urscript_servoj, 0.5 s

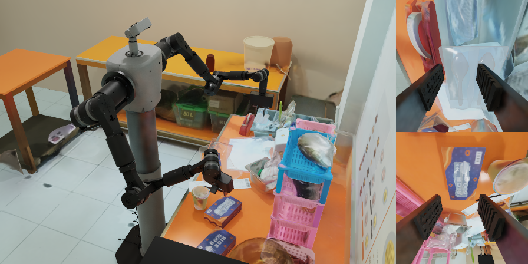R joints -59 72 83 -95 40 113 127, 551 -293 193, 9 29 -95, -95 32 0, 47. L joints -120 -67 113 -88 -31 108 -111, 572 528 147, 1 0 -100, 100 -1 1, 43. Camera 861 -1478 1359, -28 78 -56, 94 34 0
servoj([-1.0258, 1.2583, 1.4401, -1.6535, 0.7001, 1.9798, 2.2121]) # right
rq_move(104) # right
servoj([-2.0922, -1.1735, 1.9708, -1.5441, -0.5497, 1.8804, -1.9387]) # left
rq_move(118) # left

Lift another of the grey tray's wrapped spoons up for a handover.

servoj([-1.0302, 1.2597, 1.4383, -1.6522, 0.6970, 1.9759, 2.2140]) # right
rq_move(103) # right
servoj([-2.0865, -1.1764, 1.9756, -1.5206, -0.5442, 1.8587, -1.9313]) # left
rq_move(167) # left
